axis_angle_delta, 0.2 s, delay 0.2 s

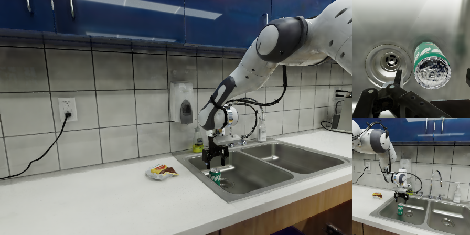R 674 -53 -8, -3 0 -100, -3 100 1, 88. Camera -46 459 373, 91 -38 -13, -39 -92 -3

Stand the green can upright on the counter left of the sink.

position: 0.9 0.5 -4.3; rotation: 0.63 -0.73 -0.26 2.4
